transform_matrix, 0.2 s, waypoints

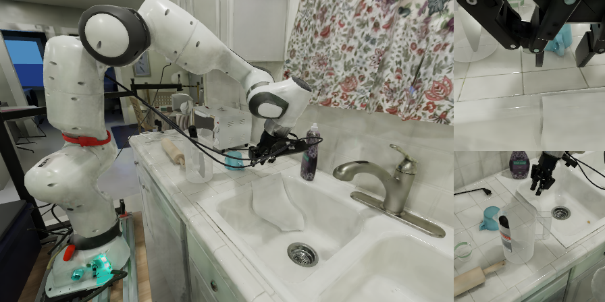R 562 -4 306, -7 45 -89, 100 5 -6, 41. Camera 123 -612 658, 41 83 -38, 89 -45 0
matrix: -0.016 0.997 -0.075 0.562 0.892 0.048 0.449 -0.004 0.451 -0.060 -0.890 0.306; gripper: 0.041

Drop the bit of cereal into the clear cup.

matrix: 0.049 0.997 -0.065 0.550 0.951 -0.027 0.307 -0.039 0.305 -0.076 -0.949 0.304; gripper: 0.040
